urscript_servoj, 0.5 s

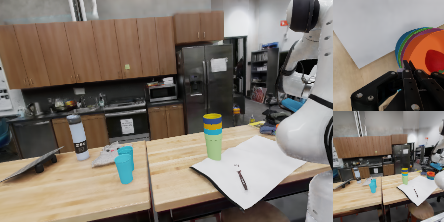R joints -45 7 -2 -133 26 152 28, 402 -405 100, 29 -3 -96, 95 -13 29, 3. Camera -222 447 479, 94 -24 -24, -27 -96 -10
servoj([-0.7786, 0.1260, -0.0408, -2.3252, 0.4596, 2.6563, 0.4962])
rq_move(246)

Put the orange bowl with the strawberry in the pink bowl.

servoj([-0.7809, 0.1455, -0.0324, -2.3225, 0.4853, 2.6802, 0.4726])
rq_move(254)
